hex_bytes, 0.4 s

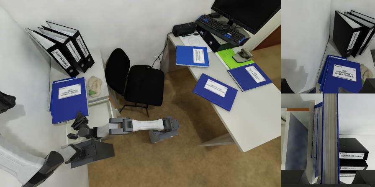R -452 878 251, -71 1 70, -1 -100 1, 26. L -592 501 198, -41 47 78, 88 -1 47, 46. Camera 906, 0 91 42, 100 0 0

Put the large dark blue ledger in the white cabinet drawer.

80B7FF7FA800800800FFF8008008008008008005FF
